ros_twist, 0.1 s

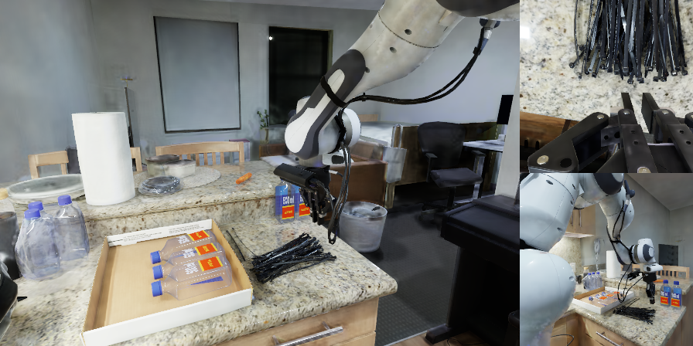R 625 -58 99, 2 -11 -99, 99 10 1, 16. Camera 10 431 438, 87 -43 -25, -44 -90 -1

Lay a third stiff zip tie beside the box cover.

twist: {linear: {x: 0.000, y: 0.000, z: 0.000}, angular: {x: -0.01, y: -0.01, z: -0.04}}
gripper: {position: 0.016}
